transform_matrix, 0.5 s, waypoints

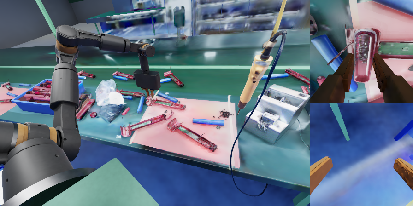R 571 -438 -232, 66 -3 -75, -4 -100 1, 72. L 556 615 60, -1 1 -100, 30 -95 -1, 20. Base. Head 46 42. Camera 127 39 554, 49 62 -61, 70 -70 -15
right matrix: 0.749 -0.043 0.661 0.571 -0.028 -0.999 -0.033 -0.438 0.662 0.006 -0.750 -0.232; gripper: 0.072
left matrix: 0.953 0.302 -0.006 0.556 0.302 -0.953 0.009 0.615 -0.003 -0.010 -1.000 0.060; gripper: 0.020
base: 0.000 0.000 0.000
head: 0.808 0.731

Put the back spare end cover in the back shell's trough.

right matrix: 0.750 -0.043 0.660 0.571 -0.029 -0.999 -0.033 -0.439 0.661 0.006 -0.750 -0.232
left matrix: 0.954 0.299 -0.005 0.555 0.299 -0.954 -0.002 0.617 -0.006 0.000 -1.000 0.039; gripper: 0.033
